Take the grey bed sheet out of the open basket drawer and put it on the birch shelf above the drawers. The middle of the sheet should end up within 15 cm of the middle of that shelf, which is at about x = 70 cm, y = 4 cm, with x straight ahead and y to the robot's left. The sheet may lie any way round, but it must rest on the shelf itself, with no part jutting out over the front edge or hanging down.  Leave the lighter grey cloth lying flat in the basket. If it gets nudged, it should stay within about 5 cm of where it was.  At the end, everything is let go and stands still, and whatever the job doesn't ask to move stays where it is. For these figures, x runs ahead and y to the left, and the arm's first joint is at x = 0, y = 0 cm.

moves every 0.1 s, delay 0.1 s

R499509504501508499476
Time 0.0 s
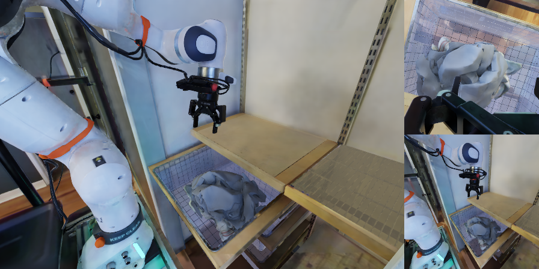C527 R497570387483597484422497562088e419476321

R498518507502515497476
R498526511503522496479
R497531513504526495489
R497532513504527495500
R497531513504528494500
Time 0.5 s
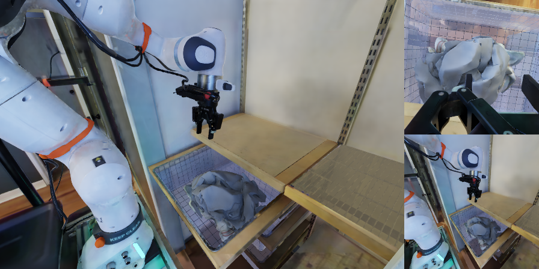C527 R497578390485598490438498578064e419476322

R497531512504528494500
R497530512504528494500
R497530511504528495500
R498530511504529495500
R499531511504529495500
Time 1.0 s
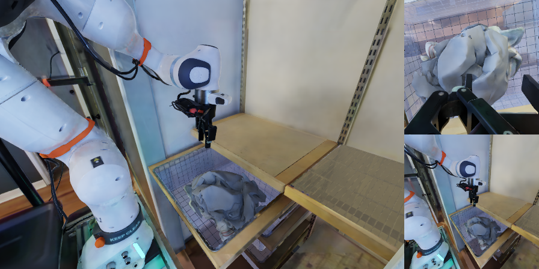C527 R495589395489599499467498594064e419476323

R499531511503529495500
R499531510503528495500
R499531510503528495500
R500531509504528494500
R500532509504528494500
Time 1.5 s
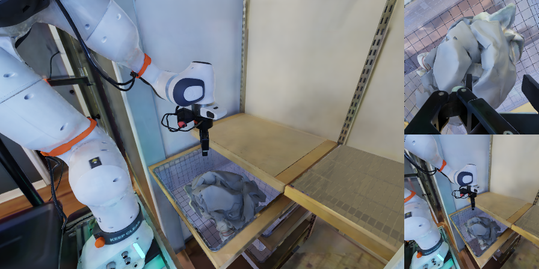C527 R495600399497600505500495600064e420476327

R500532508504528495500
R500532507504528495500
R501523505503521497500
R502521504502519497500
R503519504502518497500
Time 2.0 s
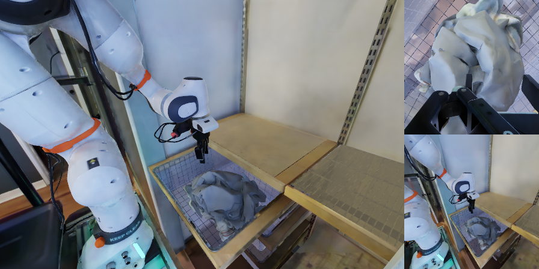C527 R495611402505600508530491595064e423475333

R503518504503518497500
R502515502502513498500
R502513501502512498500
R503511501501511498500
R503511501501511498500
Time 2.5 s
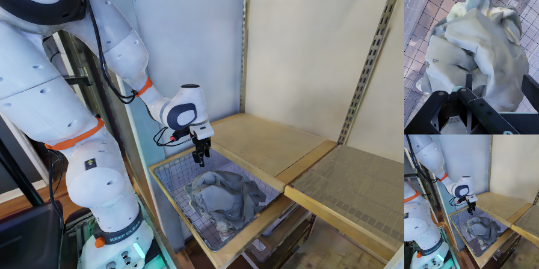C527 R495616403508599509543488589064e427475336

R502511500501510498500
R503511500501509497500
R503511499501509497500
R503509499500507498500
R502506499500505499500
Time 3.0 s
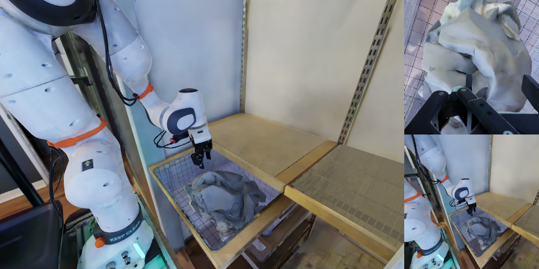C527 R496619403511599510552486584064e429475339

R502503499500503499500
R502501500
R502500500
R502500500
R502500499
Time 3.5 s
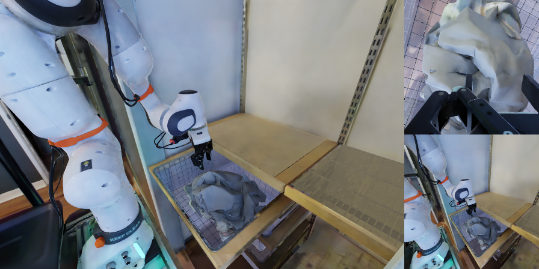C527 R496620403511599509554486583064e430475340

hold
hold
hold
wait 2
R501515501
R503529503500499499500
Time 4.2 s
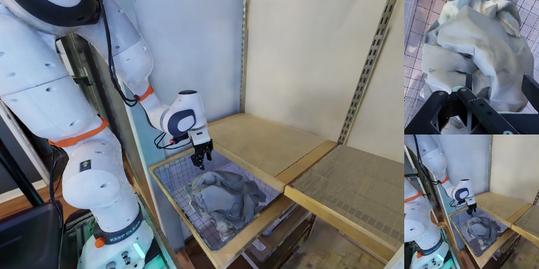C527 R496620403513599509554485583064e433476341

R504540504
R503544505
R503540506502500503500
R505534509502501503500
R507523509502501503500
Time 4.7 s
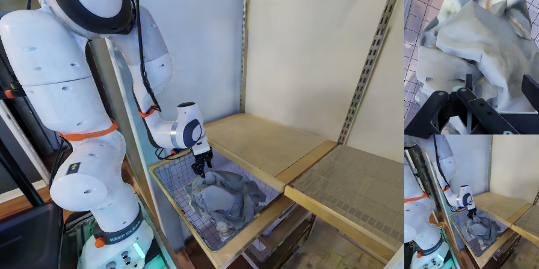C527 R496633403515599509551485585064e448478345

R509519508
R509516508
R508513507
R508512506
R508511505
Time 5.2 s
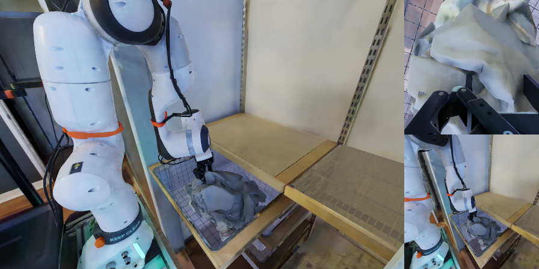C527 R497639404512599510552485584064e460482347

R509511505
R509511504
R509509504
R509506503499501499460
R509503503499501499460
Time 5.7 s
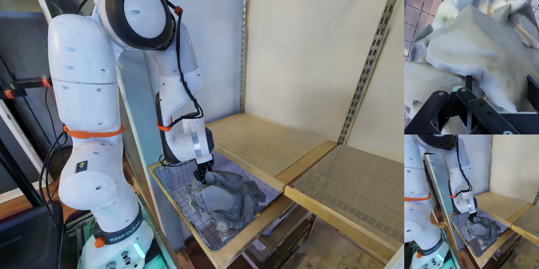C527 R497642404512599510553485584060e464484350

R509501502499500498460
R509501501499500498460
R508501501499500498460
R507501501499500499469
R505501501499500499479
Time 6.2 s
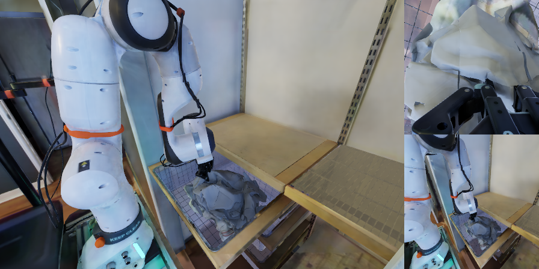C527 R498642405513599510553485584012e464484350

R503501499499500500488
R502501498
R500500498
R500500497
R500500497
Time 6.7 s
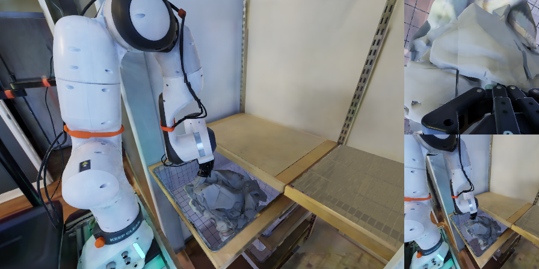C527 R499643406513599510553485583000e465485351

R500500498
hold
hold
hold
R498499499
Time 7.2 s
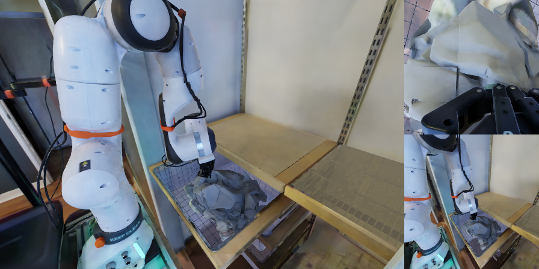C527 R499643405513599509553485584000e465485351

hold
hold
hold
hold
hold
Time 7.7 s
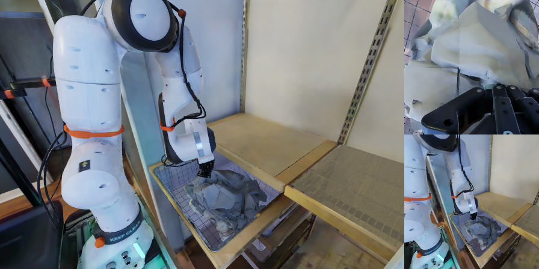C527 R499643405513599509553486584000e465485351

hold
hold
hold
hold
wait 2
R500499500501500499540
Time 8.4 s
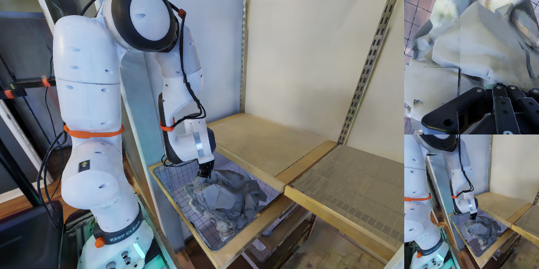C527 R499643405513599509553486584000e465485351

R500499500501500499540
R500499501501500500540
R500500501501501500540
R500500501501501500540
R499500501501501500533
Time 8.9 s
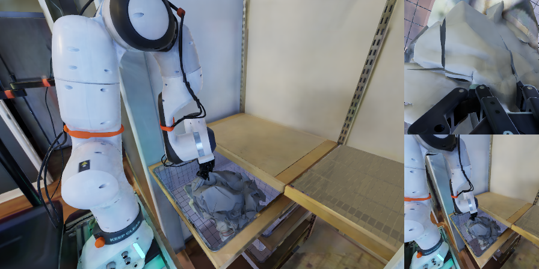C527 R499642405513599509552485584040e464484351

R499500501501501500523
R499500501501500500514
R499500501500500500505
hold
hold
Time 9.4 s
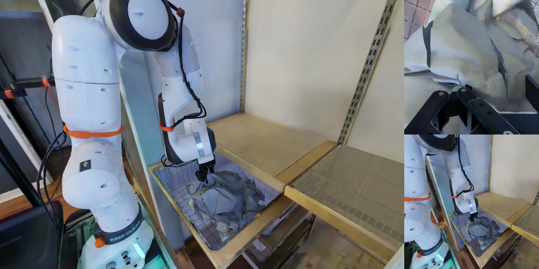C527 R499643405513599509553485584063e464484351

hold
hold
hold
hold
hold
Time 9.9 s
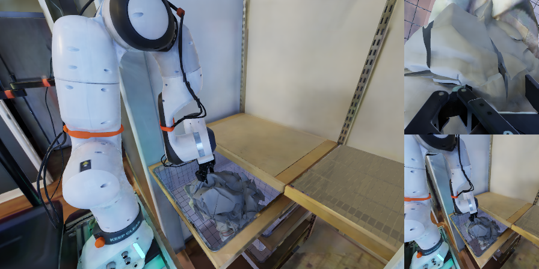C527 R499642405513599509553485584063e464484351

hold
hold
hold
hold
hold
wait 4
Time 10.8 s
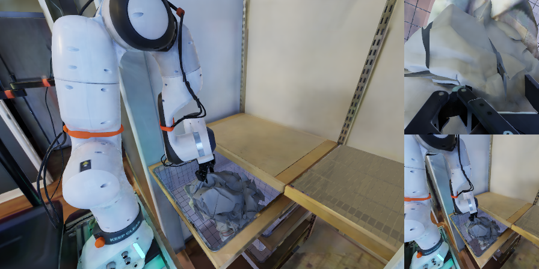C527 R499642405513599510553485583063e464484351

hold
hold
hold
R499488498
R497475497
R496461491
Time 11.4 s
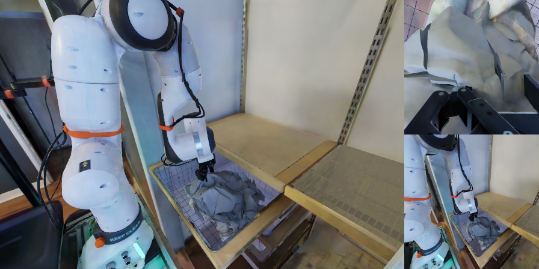C527 R499641407512599511554484583063e461483350

R494452483
R495450476497498498500e406475480
R495450472497498497500e403480477
R496459476498498497500e421486480
R495469482498497497500e440491483
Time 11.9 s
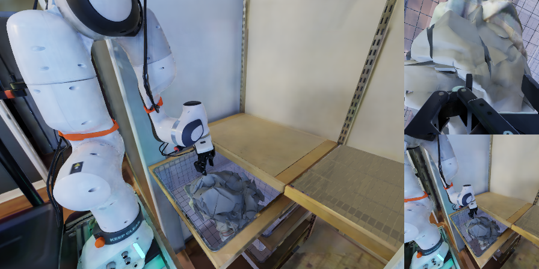C527 R498628405511599510555485582063e444477346

R495480488499497498500
R497490491
R498497493
R500499495
R500499496
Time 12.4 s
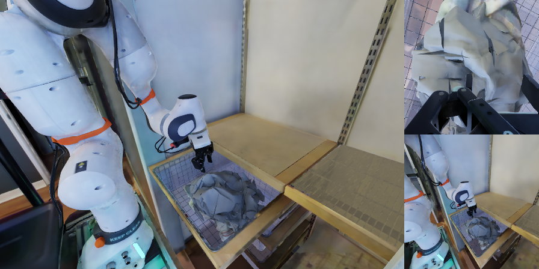C527 R497623402513599510553484583063e433476342

R501499497
R501498498
hold
hold
hold
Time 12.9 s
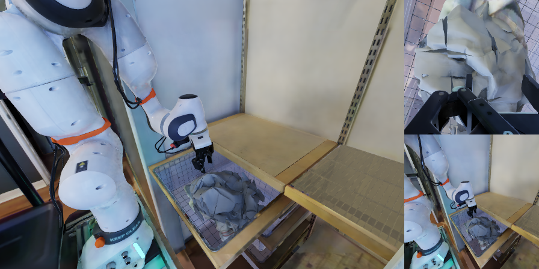C527 R497623401513599510552485584063e433476342

hold
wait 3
R502509499498497501500
R503517499496494503500
R505525499495491504500
R506531501494490506500
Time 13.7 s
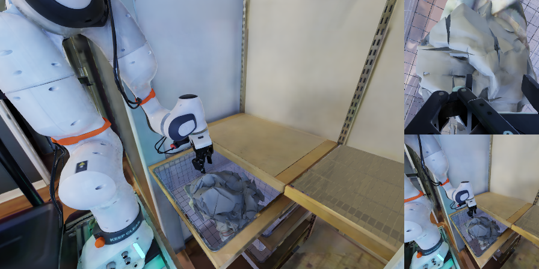C527 R497625399512599506547489588063e437476343

R506534505497493505500
R506535509499497504500
R504528511501499503500
R503526514503501502500
R503523514504501502500
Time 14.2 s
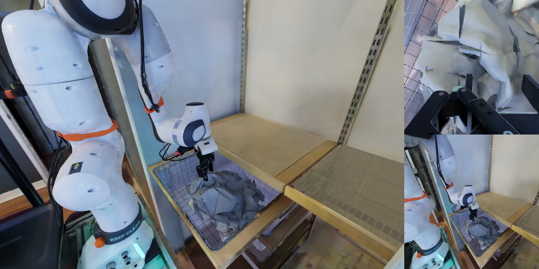C527 R498633398508600502542495591063e448478345

R502522514504502501500
R501519514504501501500
R499517515504501501500
R499516515504501501500
R499516515504501501500
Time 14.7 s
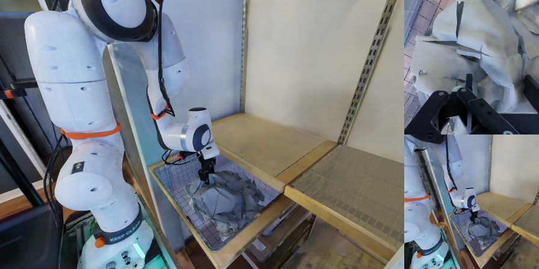C527 R500638398508600501542496591063e456480347

R498516514504501501500
R498517514504501501500
R497514513504501501500
R497512513504501501500
R497509512504501501500
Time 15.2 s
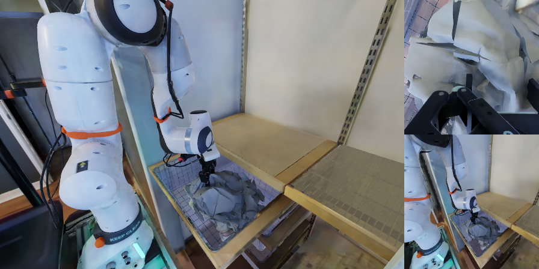C527 R500641398508600501542496591063e459482349

R497508512505501501500
R497507512505501501500
R497507511504501501500
R497507508503501501500
R498505506
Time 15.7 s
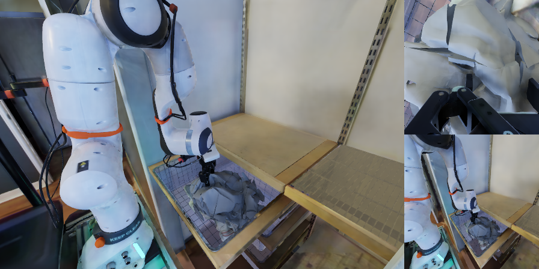C527 R499642401507600504543494590063e461483350

R500503503
hold
hold
R500498500
R500498499
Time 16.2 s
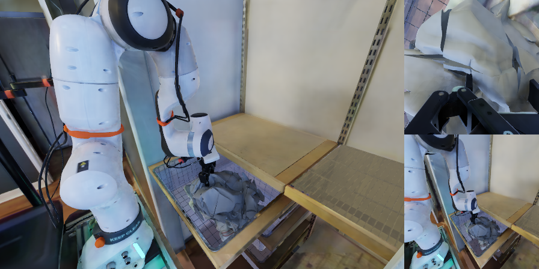C527 R499644402507600505543493590063e463484350

R500498499
R500498499
R500498499
R500498499
R500498499
R500498499
R500498499500500499460
R500498499500500499460
R500498499500500499460
R499498500500500500460
R499499500500500500460
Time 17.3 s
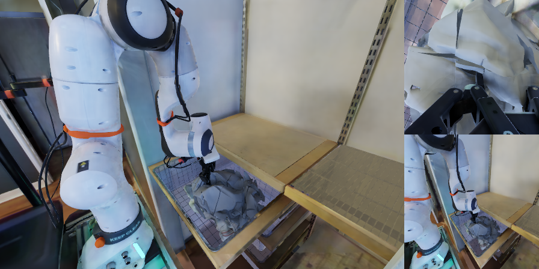C527 R500643401507600505543492590033e463484350

R498499500500500500467
R496502498499500501473
R496503497499500501489
R498502498499500501490
R499502499500500501490
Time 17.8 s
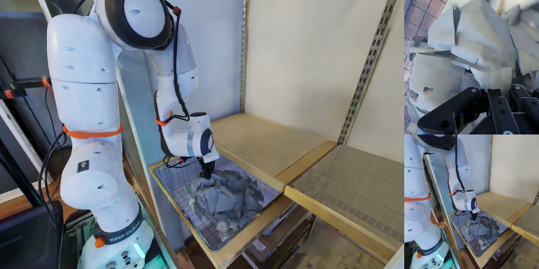C527 R499643402508600505543492590009e462483350

R500501499500501501490
hold
hold
hold
hold
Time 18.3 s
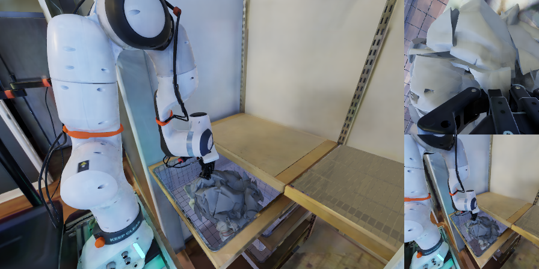C527 R499643401507600505544492589009e462483350

hold
hold
hold
hold
R500499500
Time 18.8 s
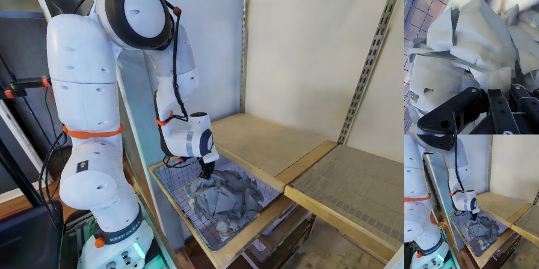C527 R499643401507600505544492590009e462483350

R500496500
R500494500
R501492500
R501488499
R501484498
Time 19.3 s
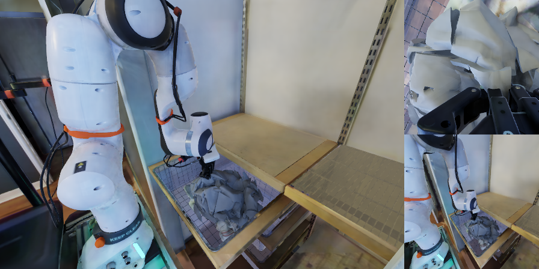C527 R499642402505600506544492589009e461483349

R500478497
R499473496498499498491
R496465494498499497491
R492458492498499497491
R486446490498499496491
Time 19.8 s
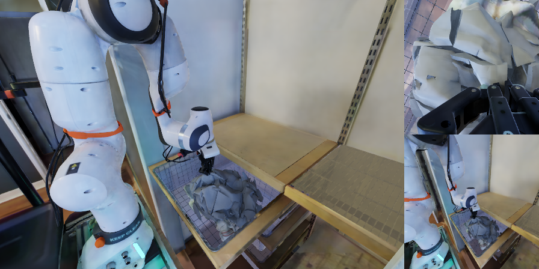C527 R498635403503600507545493589009e450480346

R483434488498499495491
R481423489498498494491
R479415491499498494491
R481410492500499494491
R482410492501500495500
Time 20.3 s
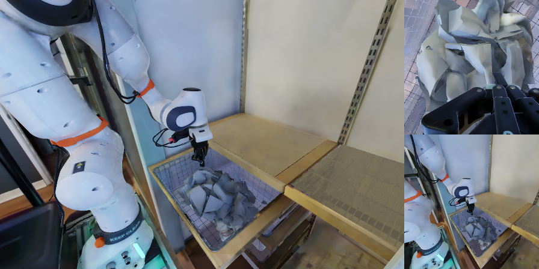C527 R490610401504600504543495590000e418477337

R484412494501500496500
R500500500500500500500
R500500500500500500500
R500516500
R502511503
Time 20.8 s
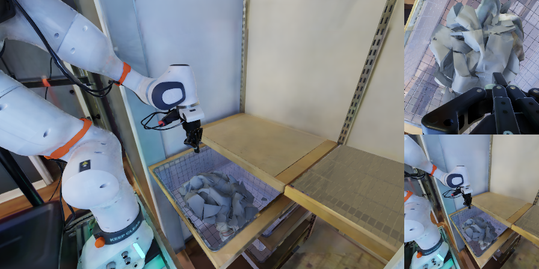C527 R487600398506600502543496590000e402480328

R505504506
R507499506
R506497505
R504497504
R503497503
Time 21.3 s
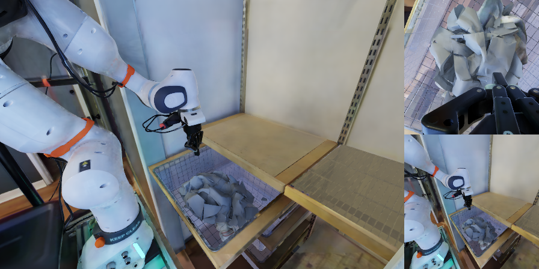C527 R487602399505600503543495590000e405479329

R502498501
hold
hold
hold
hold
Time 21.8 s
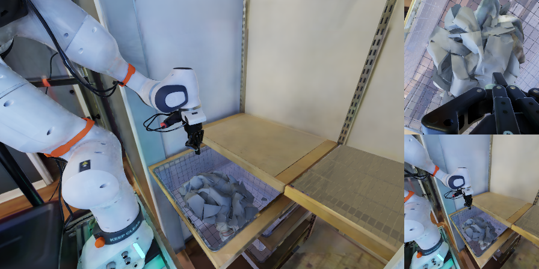C527 R488601400505600504543494590000e405479330

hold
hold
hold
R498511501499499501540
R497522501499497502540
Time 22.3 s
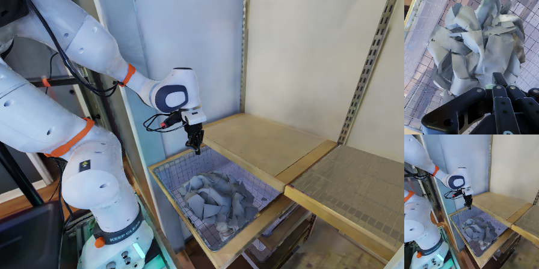C527 R488602399505600503542495590003e407479330

R496533502499495502540
R494540502499493503540
R494532501499494502540
R494530501499494502532
R496526501499494501523
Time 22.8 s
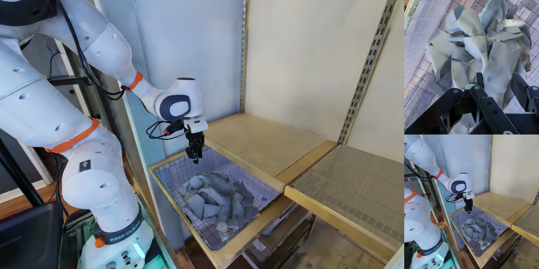C527 R487612400502600502539497592049e416476335

R496524501499493501514
R497520500499494501505
R498517499500495501500
R499515498500496500500
R500513498500496500500
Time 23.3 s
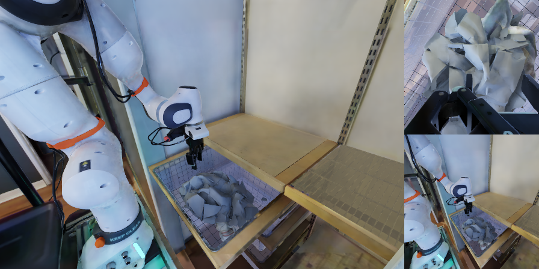C527 R486619401500600502535498594063e423476339

R500513498499496500500
R500512497499496500500
R500512498500496500500
R500510499500496500500
R500507499500497499500
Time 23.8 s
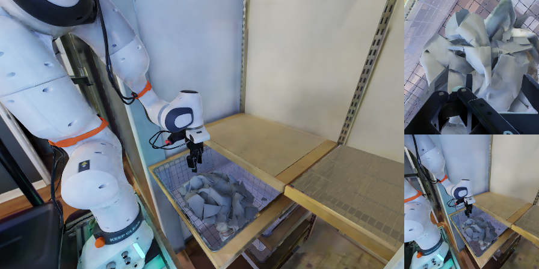C527 R486623401499600501533499594063e428475341

R501504498
R501502498
R501501498
R501501498
R501501498
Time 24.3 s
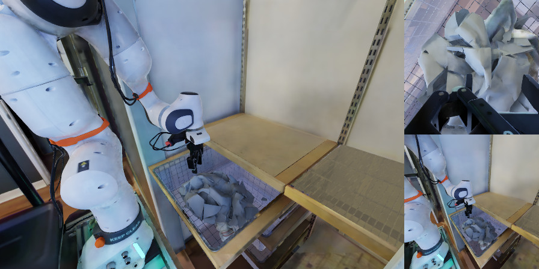C527 R486623401499600501532499595063e429476342

R500501497
R500500497
R499500498
hold
hold
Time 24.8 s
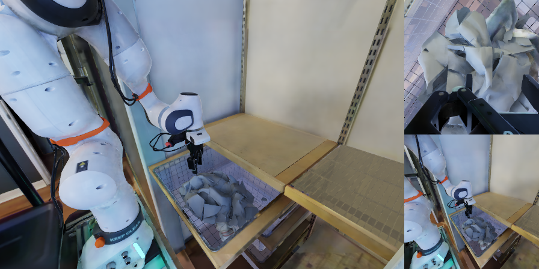C527 R486624401500600501531499595063e430476342

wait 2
R500507498
R500515496
R499523494499500500500
R498529494
R497532497
R497533500500502503500
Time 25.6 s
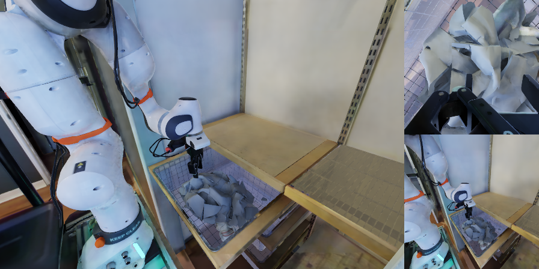C527 R486630398502600500528499596063e435476344

R496525502500502503500
R496523504501503503500
R497521505501503502500
R498519505501503502500
R500516504500503502500
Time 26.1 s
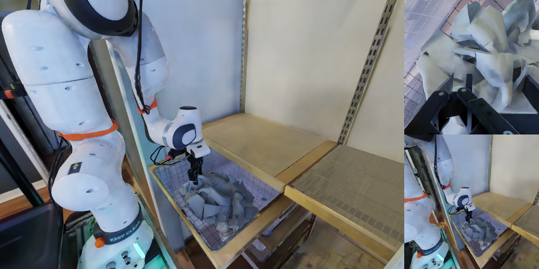C527 R485637397501600500528500596063e446478347

R501515504500503502500
R502514504500503502500
R501514505500503501500
R500514505500503501500
R500514505500503501500
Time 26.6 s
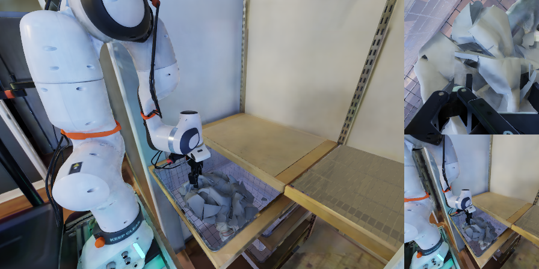C527 R485641396501600500528500596063e453480348

R500511505500503501500
R501508505500503501500
R502506505500503501500
R502504504
R502504504
